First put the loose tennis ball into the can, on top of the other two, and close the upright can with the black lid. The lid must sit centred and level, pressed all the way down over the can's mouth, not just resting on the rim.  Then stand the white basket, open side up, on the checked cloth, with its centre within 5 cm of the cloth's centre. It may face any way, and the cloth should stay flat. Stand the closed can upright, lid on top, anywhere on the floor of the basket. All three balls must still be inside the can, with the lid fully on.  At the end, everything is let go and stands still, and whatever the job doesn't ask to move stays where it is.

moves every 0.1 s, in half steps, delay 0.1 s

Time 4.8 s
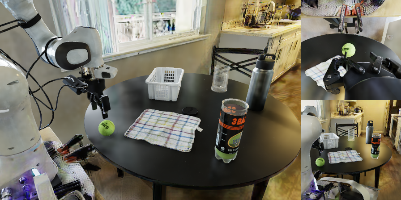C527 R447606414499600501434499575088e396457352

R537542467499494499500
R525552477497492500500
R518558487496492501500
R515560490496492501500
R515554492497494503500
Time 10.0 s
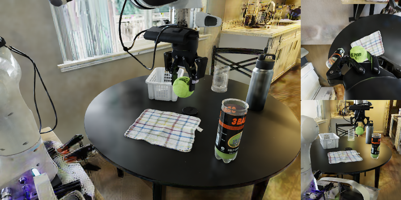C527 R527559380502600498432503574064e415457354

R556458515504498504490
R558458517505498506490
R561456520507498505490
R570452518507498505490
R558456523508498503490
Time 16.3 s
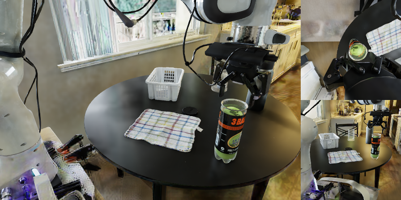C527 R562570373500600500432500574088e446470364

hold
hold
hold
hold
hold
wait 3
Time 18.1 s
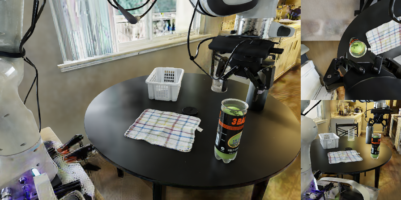C527 R564561375501600502431499573088e446469364

R467422575
R464458586494504503500
R470484562493504504500
R471508555491504502500
R473522554491506502500
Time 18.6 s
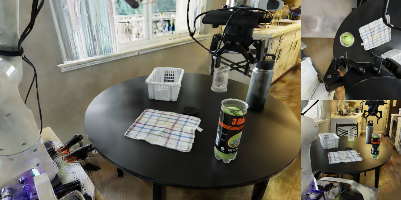C527 R560552391501600504430497571088e443468366

R472534562491506502500
R476534551490506501500
R479540554492506500500
R483544556492506497500
R484550563492506497500
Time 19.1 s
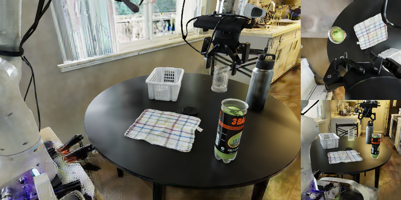C527 R557558404498600503430496571088e444469370

R484542549492506497500
R486542553492506497500
R485544556493506495500
R485548564493506495500
R487540552493506495500
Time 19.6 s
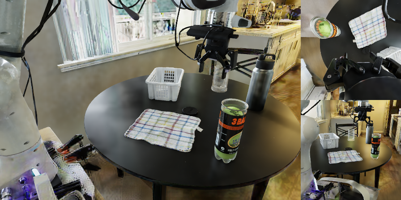C527 R554565416497600503430496572088e445471374

R486546553493506495500
R487550555493506495500
R487556560493506495500
R489546548493504495500
R492552548495504494500
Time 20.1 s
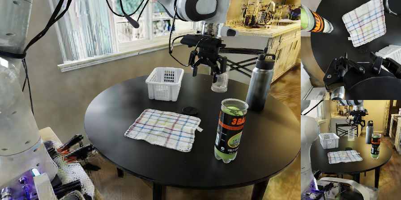C527 R551574428497600503430496572088e447474378

R493556549495506494500
R491564553495506494500
R493554544493506495500
R493560544493504495500
R496564544495504494500
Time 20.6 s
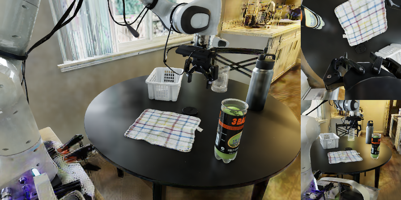C527 R549585437497600502430496572088e450479383

R499572547495504494500
R499560538495506494500
R499566535495506494500
R501570534495506494500
R499580535496504496500
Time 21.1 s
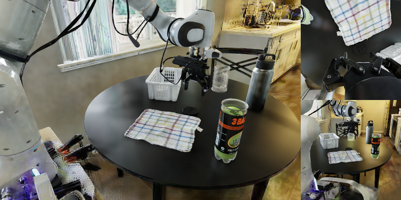C527 R547598444498600502431497572088e453484388

R500566530496504496500
R501568528496504496500
R503564524496504496500
R502560523496504496500
R502554520497506494500
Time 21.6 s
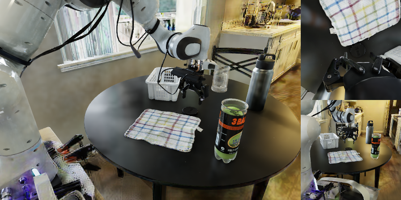C527 R546611449497600501430497572088e457491392

R500546518497506494500
R502528514497504494500
R501522513496504496500
R501518510496504496500
R501518510496504496500
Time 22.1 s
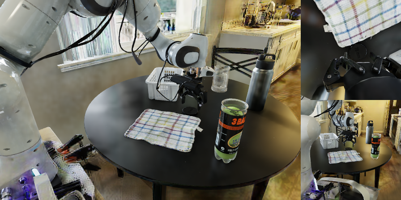C527 R546618451498600501430498572088e459495394

R501520510497504494500
R501520510497504494500
R500520508499504496500
R500518508497504497500
R500512508497504497500
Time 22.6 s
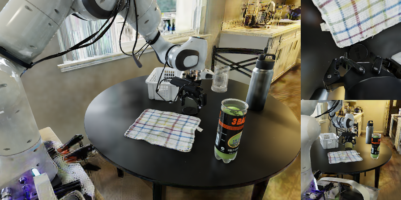C527 R546622451498600501430498572088e460497395

R501506507497506497500
R500502506497506497500
R498500504497504497500
R498500504497504497500
R498500504497504497500
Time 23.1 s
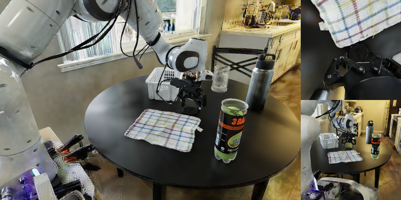C527 R547622452498600501431498572088e460498395

R498500504497504497500
hold
hold
R503500495
R503502492
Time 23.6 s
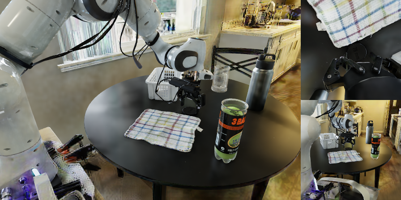C527 R546622453499600501432498574088e459498396

R502502493
R500502494
hold
hold
hold
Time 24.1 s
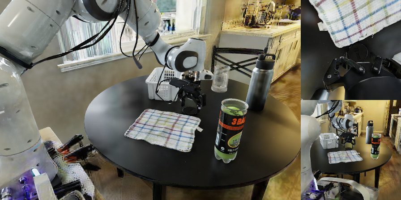C527 R547623452499600500432499573088e459498396

hold
R500502500
R500506500
R501510501
R504512502
R504514502
R505514503
R504516504
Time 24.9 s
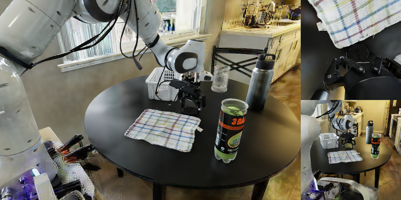C527 R546625452499600500432500573088e460499397

R504516504
R505510506
R505506506
R505502506
R507500507
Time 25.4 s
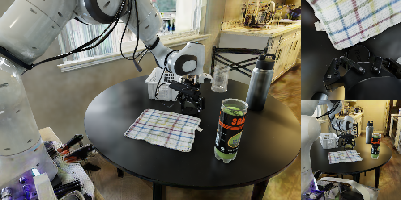C527 R546626452499600500432500573088e460500397

R505500506
R505500506
R505500506501500499460
R504500504500500500460
R503502503500500500460
R497508497499500501460
R497506497499500501460
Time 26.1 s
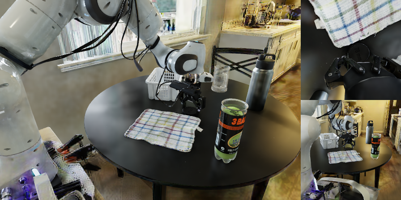C527 R547626453500600500432500573079e460500397

R497506497499500501460
R497506497
R497506497
R497506497
R497506497
R497480497
R497454497
R496412493
R496370490
R496334477
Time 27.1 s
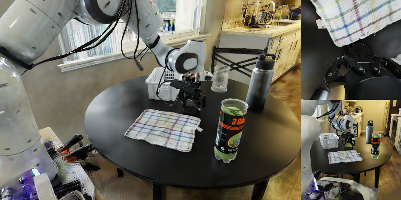C527 R549619453501600499432501573079e459497396

R491360475
R488356468
R484360452
R485352438
R486346418
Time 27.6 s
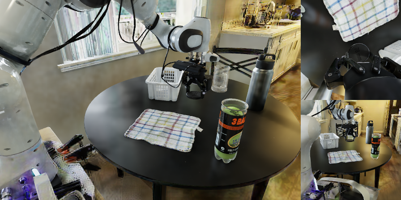C527 R551598449501600499433502574079e455488391

R486344406
R486354392504494504490
R487366383504494504490
R487382375504492504490
R486392370503492503490
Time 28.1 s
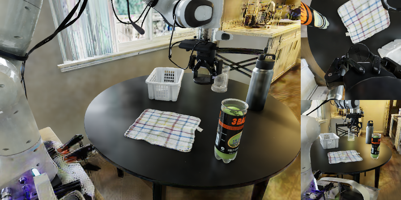C527 R555574431501600499434502575079e450478382

R484412380503492503490
R482426393503492503490
R480438403503492503490
R478454434504492502490
R480458432504492502490
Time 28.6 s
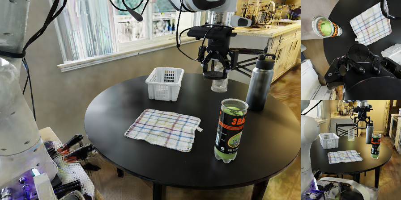C527 R558563410501600498435502576079e446472373

R481458428505492503490
R485454414505492503490
R483458432505492503490
R481456431505492503490
R483456430505492503490
